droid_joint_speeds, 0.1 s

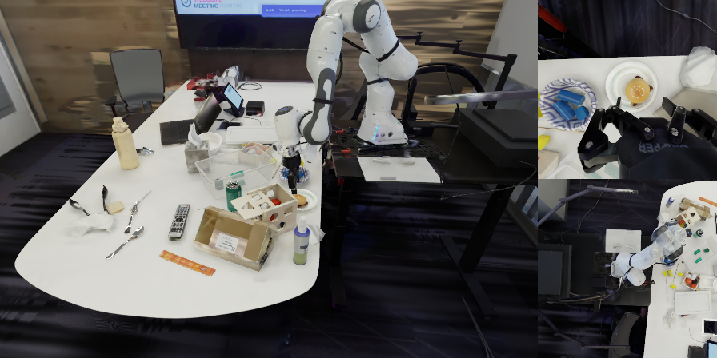R joints 38 39 1 -131 23 162 23, 360 294 83, -19 4 -98, 14 99 1, 88. Camera 416 1377 838, 5 -83 -55, -100 -5 0

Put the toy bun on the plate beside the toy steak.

[0.09, -0.44, -0.13, -0.14, -0.14, -0.29, 0.14, 0.00]
